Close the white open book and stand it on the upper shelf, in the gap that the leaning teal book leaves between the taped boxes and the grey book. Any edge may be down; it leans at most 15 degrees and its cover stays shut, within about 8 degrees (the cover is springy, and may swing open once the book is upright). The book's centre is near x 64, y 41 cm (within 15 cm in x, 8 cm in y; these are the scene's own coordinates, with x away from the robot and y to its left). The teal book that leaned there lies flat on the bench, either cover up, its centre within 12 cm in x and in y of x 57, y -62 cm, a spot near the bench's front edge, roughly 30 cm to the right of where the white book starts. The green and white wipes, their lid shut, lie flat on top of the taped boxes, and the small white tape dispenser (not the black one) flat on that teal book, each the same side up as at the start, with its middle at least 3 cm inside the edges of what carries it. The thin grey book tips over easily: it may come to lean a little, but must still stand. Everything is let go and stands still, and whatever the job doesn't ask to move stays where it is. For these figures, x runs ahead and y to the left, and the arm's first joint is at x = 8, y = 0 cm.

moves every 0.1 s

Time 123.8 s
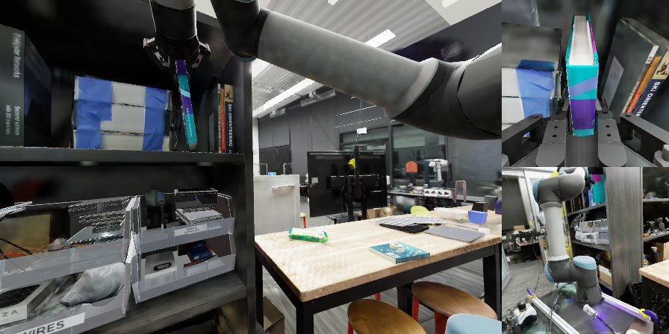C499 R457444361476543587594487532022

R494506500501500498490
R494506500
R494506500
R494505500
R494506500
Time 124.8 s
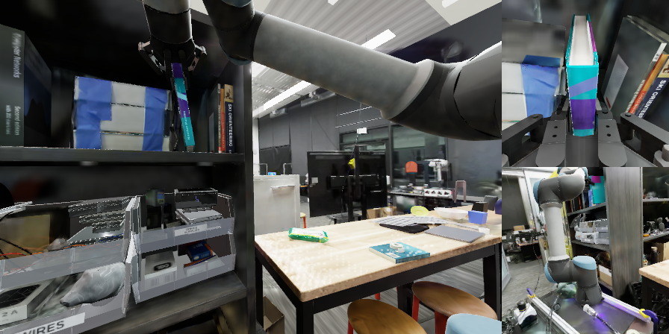C499 R455446361477543587593485532022

R496504500
R497504500
R498503500
R499503501
R499503501
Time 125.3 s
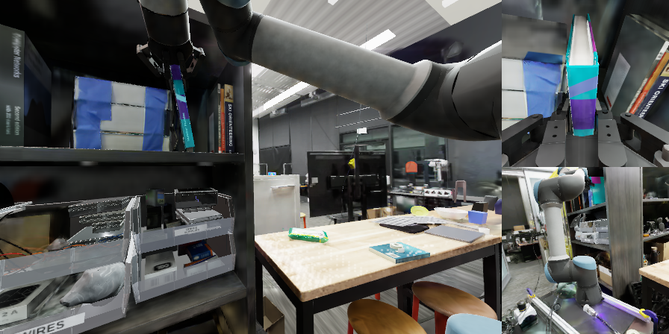C499 R454447361478543587593483532022

R499504501
R500504501
R500504501
R500503501
R500500500
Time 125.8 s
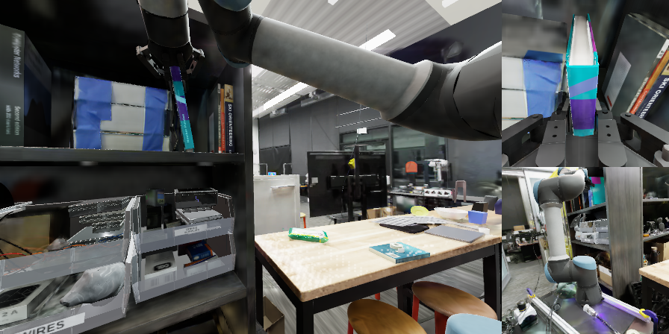C499 R454447361478543587593484532022

hold
hold
hold
hold
hold
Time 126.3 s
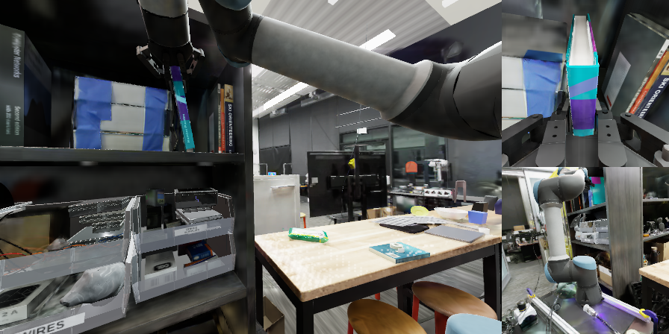C499 R454447361478543587593483532022

R500500500500500500528
R500500500500500501528
R502495492500500501528
R503490484500500501528
R506483473500500500525
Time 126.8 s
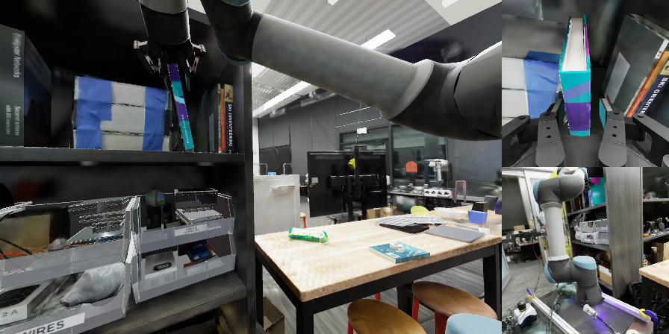C499 R455446359477543587593484532045

R508478465500500500510
R511471456
R514466450
R521461447
R527458446
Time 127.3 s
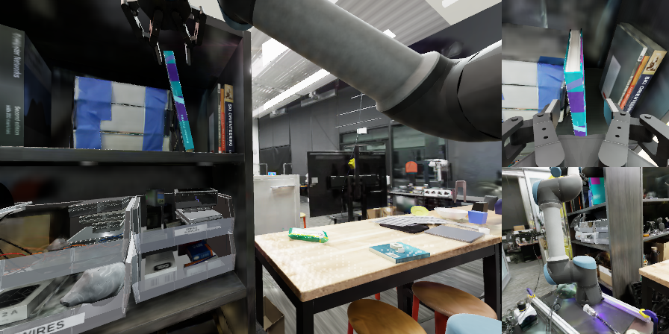C499 R458437346477543587593484532050

R532456447
R536455448
R529466461
R521477474
R512488485
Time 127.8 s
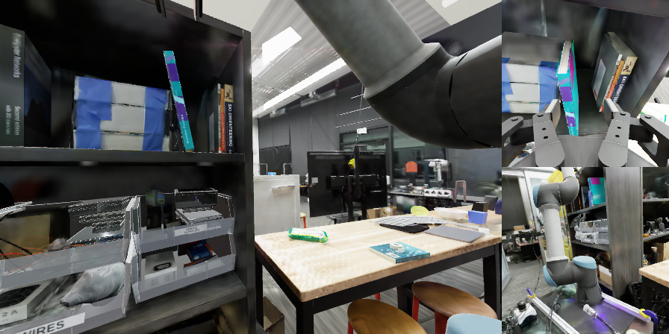C499 R467425333477543587593484532050

R506495493
R502499497
hold
hold
hold
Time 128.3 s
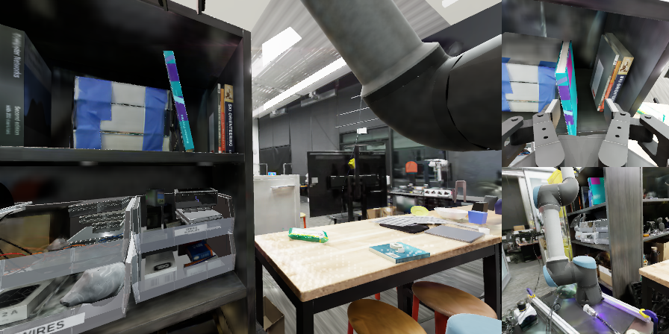C499 R468424332477543587593484532050

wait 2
R501502504500500499500
R506505514498501496500
R516511530495502492500
R529517548490504488500
R543525565486505484500
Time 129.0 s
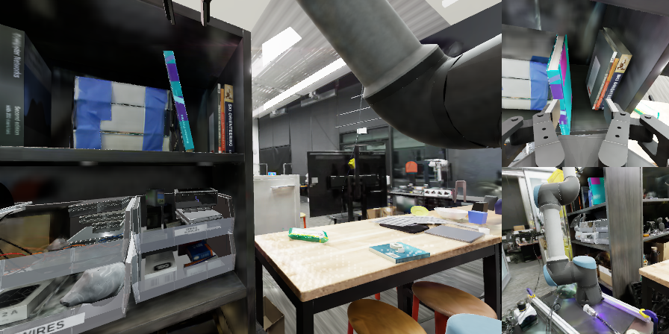C499 R471427338482547586593479531050

R558533577481505481500
R573540583477505480500
R586547582474504480500
R596553576471502482500
R577542554477501487500
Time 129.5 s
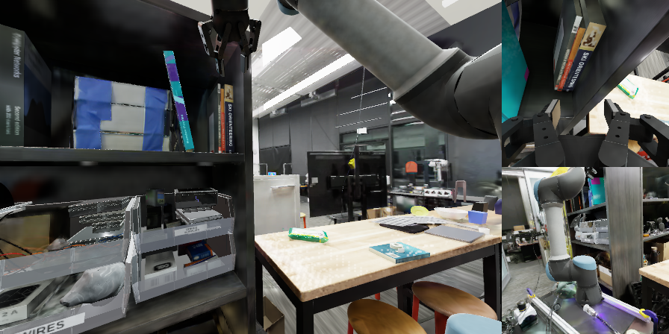C499 R492439362498569573589467533050

R580546545475499490500
R582549535475498493500
R587555528473496496500
R587560519472495500500
R582562510474493504500
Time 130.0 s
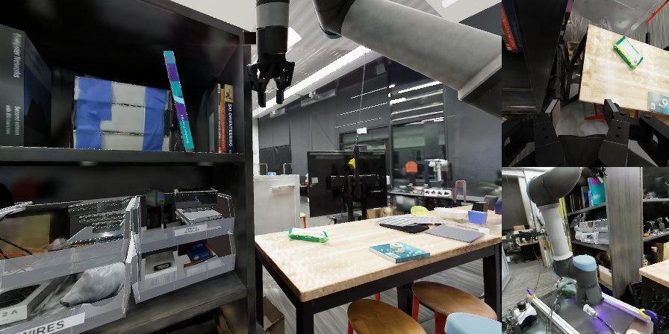C499 R517455374503586551585471543050

R571561501477492508500
R559558496481492511500
R547553492486492513500
R535547492490492513500
R525540492493493512500
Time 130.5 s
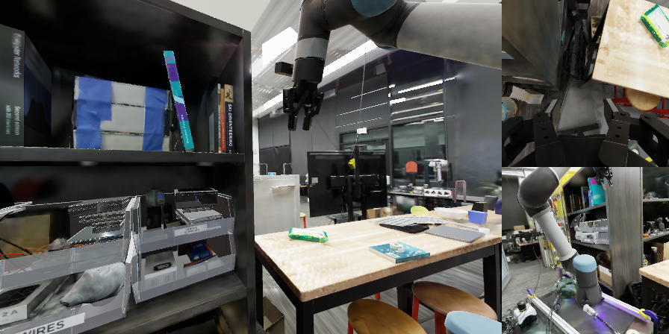C499 R535473374491594533583489554050

R517532494496494511500
R511523495498496508500
R507514497499497506500
R504508498500498503500
R502503498
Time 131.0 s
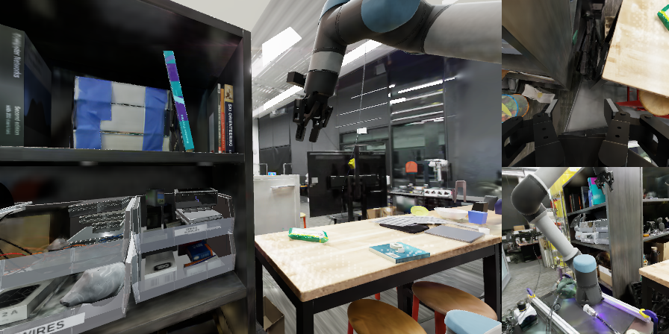C499 R538479372482594530582497558050

R501501498
hold
hold
hold
hold
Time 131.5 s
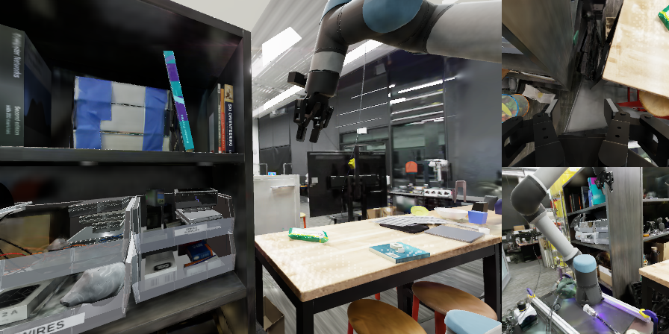C499 R538480372482594530581497558050

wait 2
R499500504
R497498515500501500500
R495497533499502499500
R493495556498503499500
R491495580497504498500
R491498605497505498500
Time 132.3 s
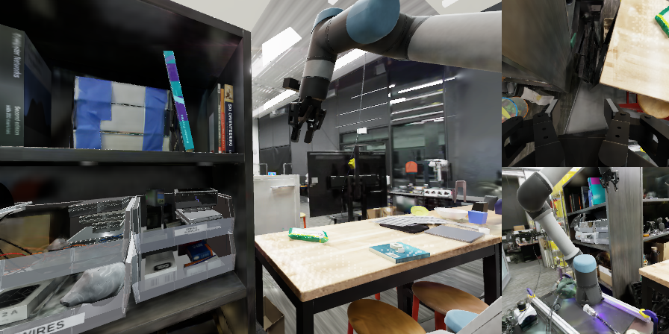C499 R537479383483594529582497557050

R493503628496506497500
R495505605497505498500
R499513621497506497500
R503523637496507497500
R504521613497505497500
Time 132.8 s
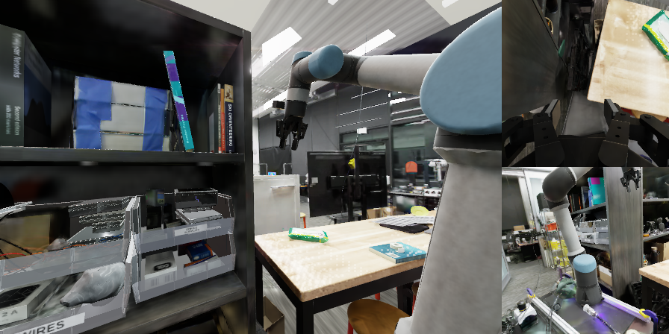C499 R535481419487596526585497552050

R510533633496506497500
R509528599497504498500
R516543622496506498500
R514535594497504498500
R523553620496506498500
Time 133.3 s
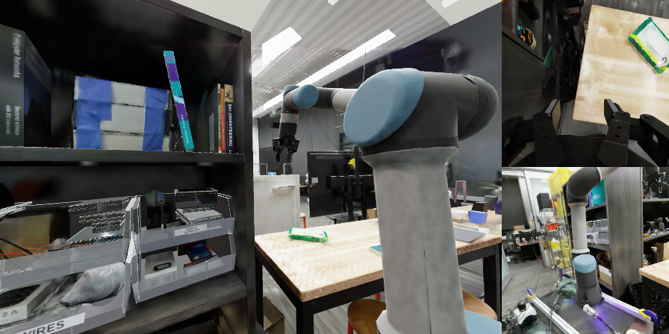C499 R538491453490597523588497547050

R519543593497504498500
R529564617496506498500
R524552590497504498500
R536575612496506498500
R529560586497504498500
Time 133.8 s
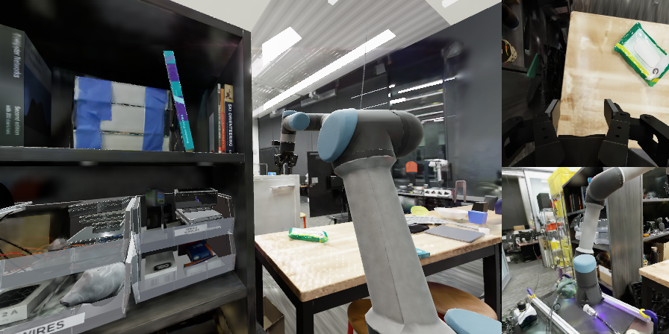C499 R545507484493598520590498543050

R541584605496505498500
R533566580497504498500
R545591596496505498500
R536572573497504498500
R548595585496505498500
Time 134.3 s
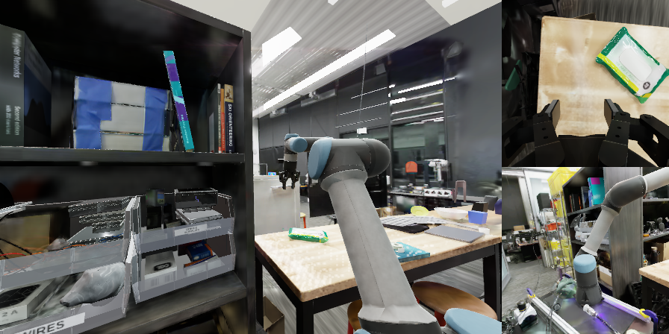C499 R556530511496598517592497539050

R538575564497504499500
R549597573497505499500
R538576555497504499500
R548596561497505499500
R555611562496505498500
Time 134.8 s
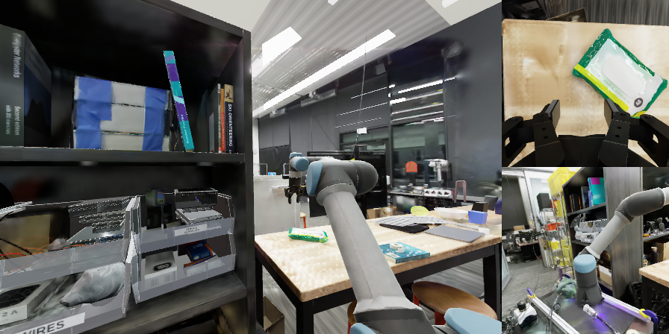C499 R569555530497599514594498534050

R546592549497504499500
R550601548496504499500
R550600542496504499500
R549599537497504499500
R544590530497504499500
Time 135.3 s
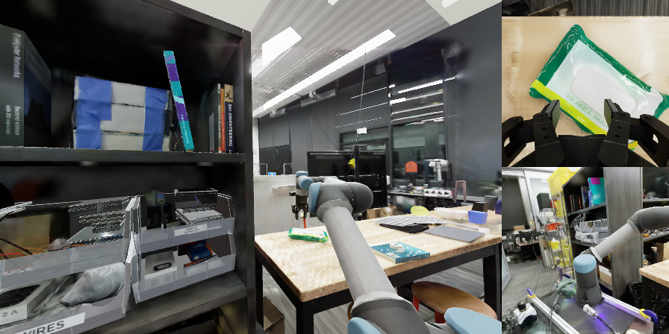C499 R584585545499599510595498530050

R534570521498503499500
R522547513
R513529508
R507516504
R504509502
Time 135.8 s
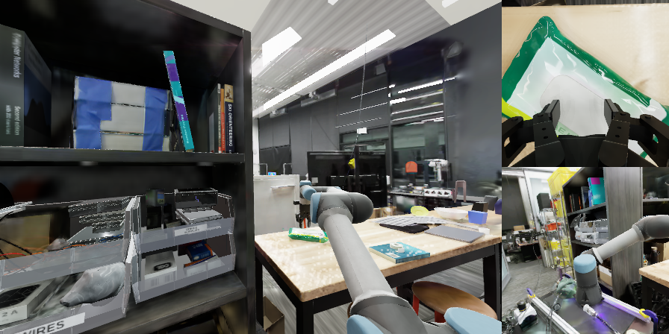C499 R590598549499600509596498528050

R502506501
R501504501
R501504501
R500503501
R500501500
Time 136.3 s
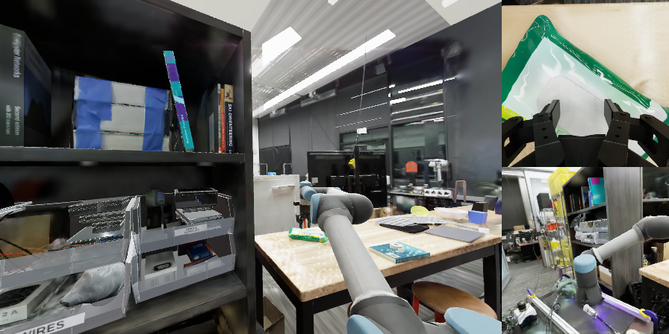C499 R591600549500600509596498528050

hold
hold
hold
R501504498499500500476
R502509496498500500476
R502513496498500500476
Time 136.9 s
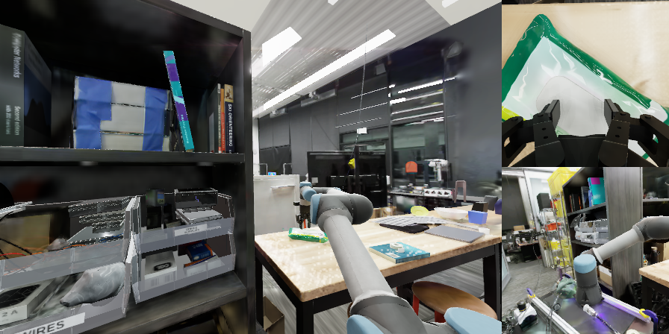C499 R591600549500600508596498528045

R502517497
R501515498498500500486
R501512499
R501508499
R501505499
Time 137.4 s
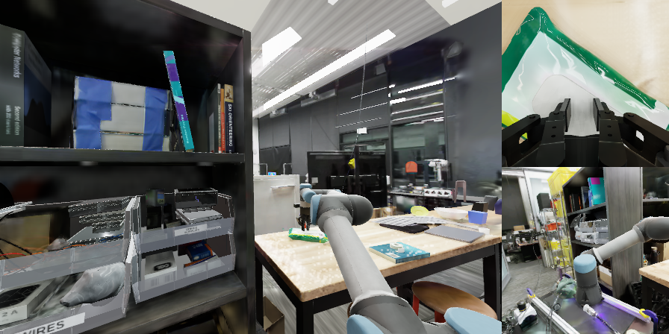C499 R591603548500600507596498528026

R503505493497501500500
R505505487495502500500
R507506482493503500500
R507505481493503500500
R508503479494504500500
R508502478496504500500
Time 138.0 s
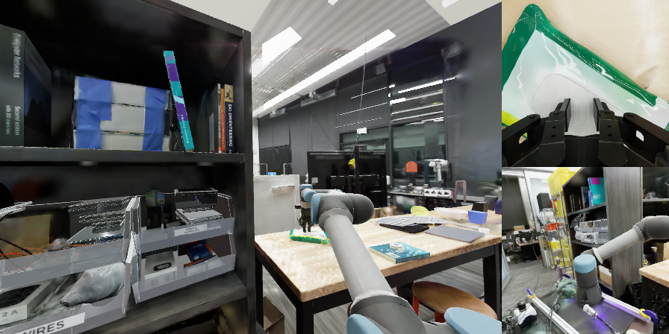C499 R593604544500600502597500526026

R509502476497504500500
R508502477498504500500
R509502476499504500500
R509502475499504500500
R509502475499504500500
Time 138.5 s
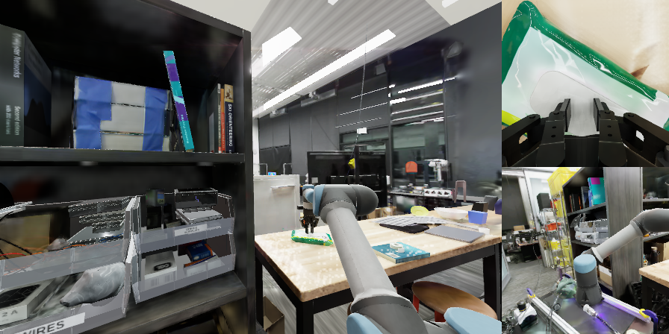C499 R595605538500600501597500523026

R508502476499504500500
R508502476499504500500
R509501475499504500500
R509501475499505500500
R509501476499504500500
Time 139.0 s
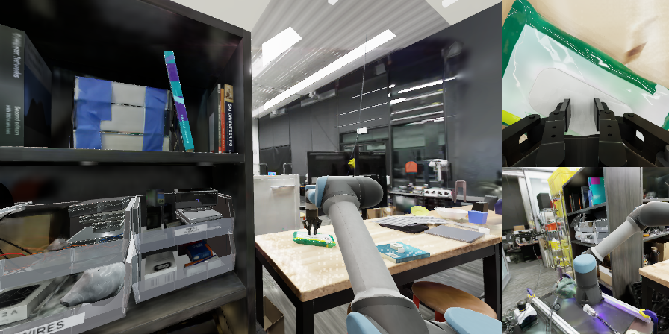C499 R597605531500600500598500519026

R509501476499504500500
R509501475500504500500
R509501475500505500500
R508501476500504500500
R508501476499505500500
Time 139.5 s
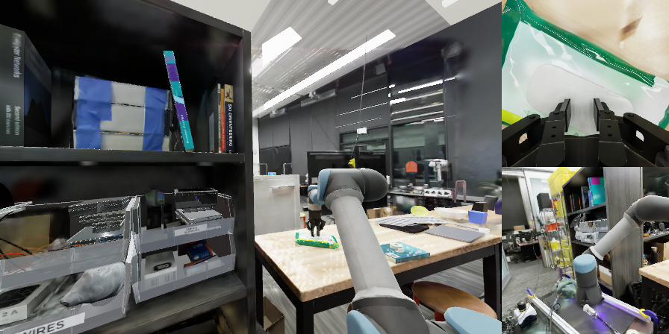C499 R600605525500600501599500515026

R508501475499504500500
R508502475499504500500
R508502476499504500500
R508502476499504500500
R508502475499504500500
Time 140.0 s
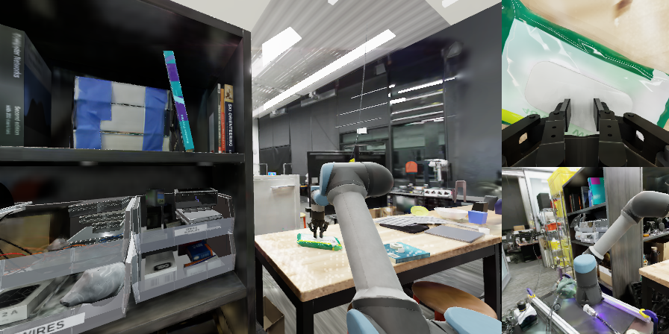C499 R602605519500600500599500511026

R509502474499505500500
R508502475500504500500
R508502475500504500500
R508502475500504500500
R509502474499505500500
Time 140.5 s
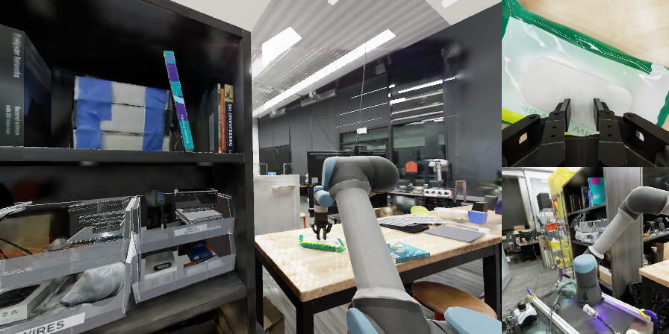C499 R604605512500600501600500507026

R508502476499504500500
R508502475499504501500
R508502475499504501500
R508502474499505501500
R508502475499504500500
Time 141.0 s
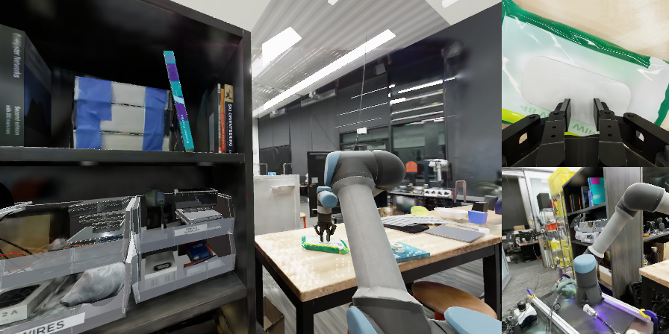C499 R606605505500600501600500503026

R508502475499504500500
R508502475499504500500
R508502474499504500500
R508502475499504500500
R508502475499505500500
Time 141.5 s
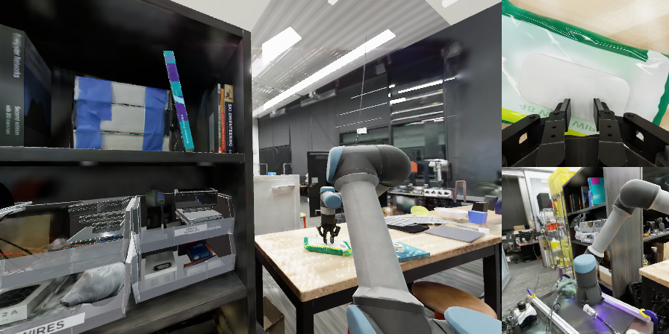C499 R609605499500600500600500500026

R508502475499505500500
R508502474499505500500
R508502475500504500500
R508502475500504500500
R508502475500504500500
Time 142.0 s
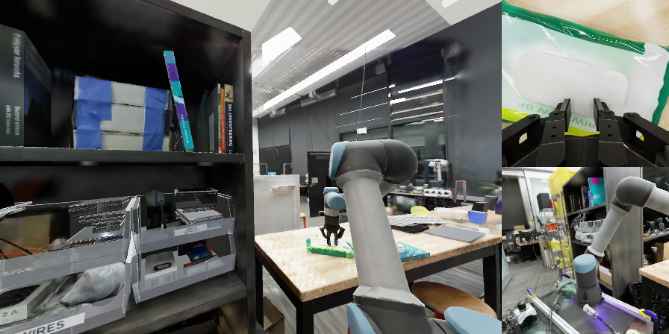C499 R611605493500600501600500495026

R508502474499504500500
R507502475499504500500
R507502475499504500500
R508502474499504500500
R508502474499504500500
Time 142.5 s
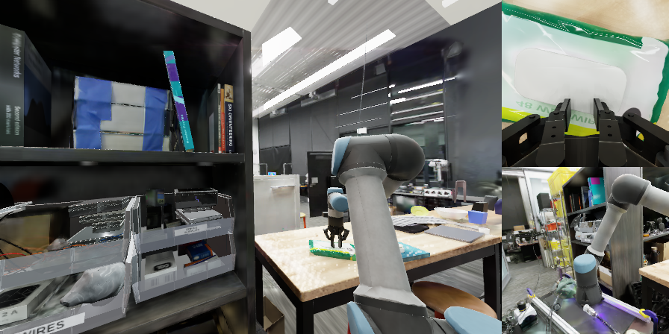C499 R613605486500600501600500492026

R508502475499504500500
R507502476499504500500
R506502478499504500500
R506502479499504501500
R505502481499504501500
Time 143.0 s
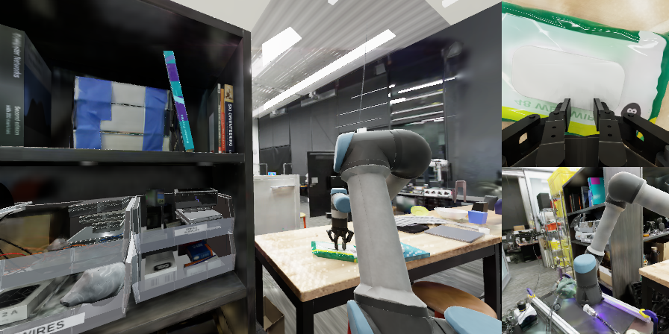C499 R615605480500600501599500488026

R505502482499503501500
R504502483
R504502486500502500500
R503502487
R503502488500502500500
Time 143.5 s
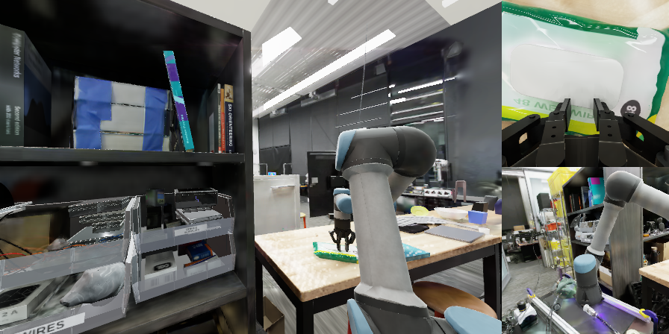C499 R617605477500600501599500486026

R503502488
R502502488
R502502489
R502502490499502500500
R502502490
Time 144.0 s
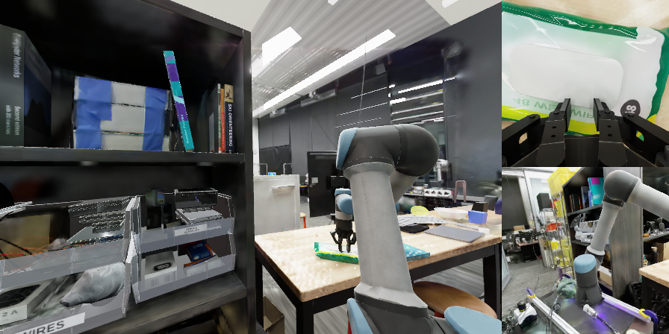C499 R617605475500600501599500485026

R501502491
R501502491
R501502491
R501502491
R501502492499502500500
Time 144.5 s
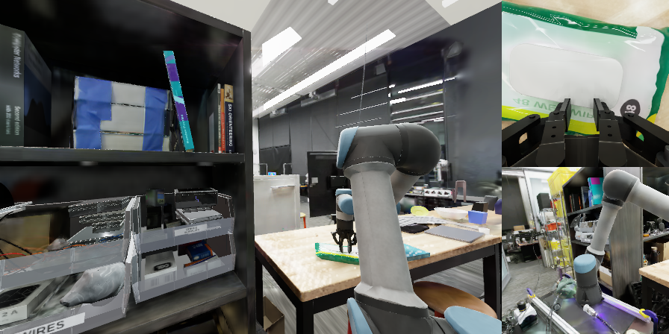C499 R618605473500600501599500484026

R502502492
R502502492
R502502492
R502502492
R501502492
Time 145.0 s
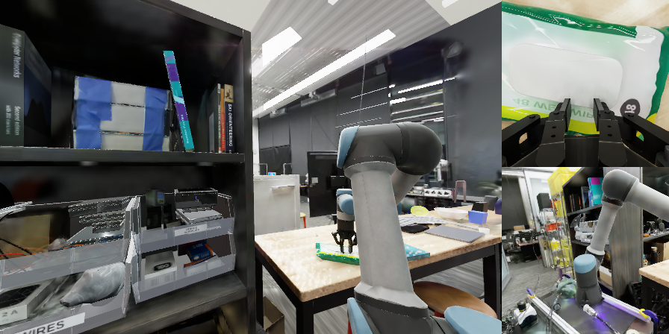C499 R618605472500600501599500483026

R501502492
R501503493
R501503494
R500503495
R500502495
R500500500500500500500
hold
R500499500
R499498500
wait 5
R500490500
R500482501
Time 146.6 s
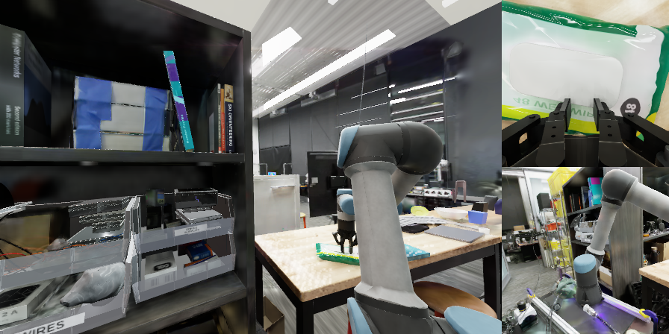C499 R618604471500600501599500483026

R499481505
R498484508
R497488510
R496492511
R496495512
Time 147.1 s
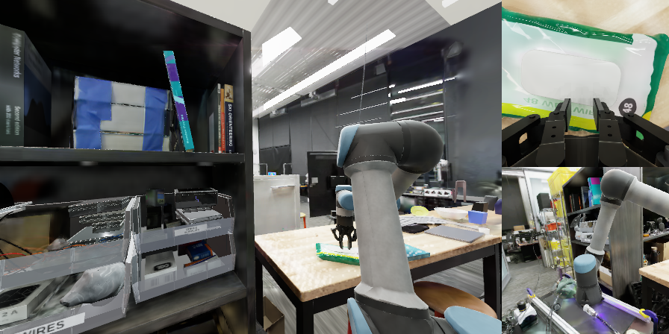C499 R618600473500600501599500483026

R496498511
R497500510
R497501509
R498502509
R498502508
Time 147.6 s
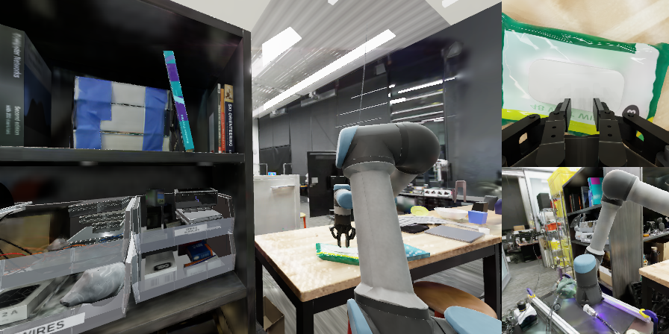C499 R617599476500600501599500483026

R498502507
R498502507
R498502506
R498502505
R499502504499501500500
